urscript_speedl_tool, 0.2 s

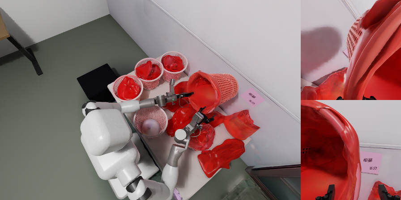R 380 890 362, 78 2 63, 63 -6 -78, 69. L 332 1017 578, 97 2 26, 16 -82 -54, 5. Camera 1576, 0 89 45, 100 0 0

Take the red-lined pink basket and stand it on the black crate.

speedl(in_tool([0.000, 0.001, -0.014, 0.00, 0.00, 0.00]), a=5) # right
rq_move(1) # right
speedl(in_tool([0.000, 0.000, 0.000, 0.00, 0.00, 0.00]), a=5) # left
rq_move(255) # left
